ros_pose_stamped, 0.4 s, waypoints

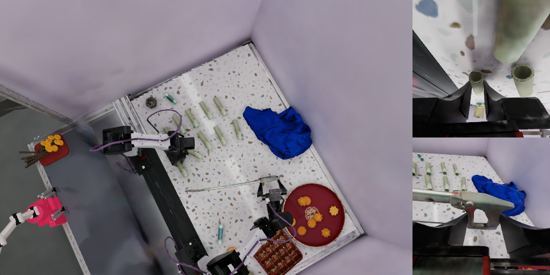R 464 -153 170, 44 89 -13, 89 -41 20, 70. L 156 146 19, -18 -16 -97, 98 -3 -17, 25. Camera 219 -13 1434, 9 13 -99, 84 -54 0
right_pose: {position: {x: 0.4638, y: -0.1531, z: 0.1699}, orientation: {x: -0.594, y: -0.458, z: -0.595, w: 0.289}}
right_gripper: {position: 0.0703}
left_pose: {position: {x: 0.1560, y: 0.1456, z: 0.0187}, orientation: {x: -0.707, y: -0.697, z: 0.119, w: 0.006}}
left_gripper: {position: 0.0252}

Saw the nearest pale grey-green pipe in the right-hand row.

right_pose: {position: {x: 0.4654, y: -0.1540, z: 0.1722}, orientation: {x: -0.594, y: -0.459, z: -0.597, w: 0.283}}
right_gripper: {position: 0.0301}
left_pose: {position: {x: 0.1553, y: 0.1444, z: 0.0187}, orientation: {x: -0.705, y: -0.698, z: 0.124, w: 0.007}}
left_gripper: {position: 0.0000}
